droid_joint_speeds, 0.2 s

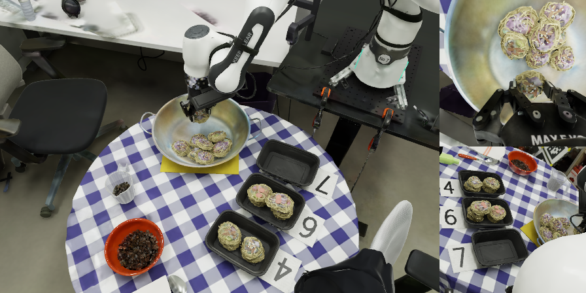R joints -41 49 -11 -106 20 156 56, 382 -490 88, 3 -1 -100, 85 -53 3, 55. Camera 1042 -60 958, -53 -28 -80, -47 88 0

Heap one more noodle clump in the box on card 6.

[-0.03, -0.41, 0.00, -0.16, -0.23, -0.22, -0.45, 0.82]
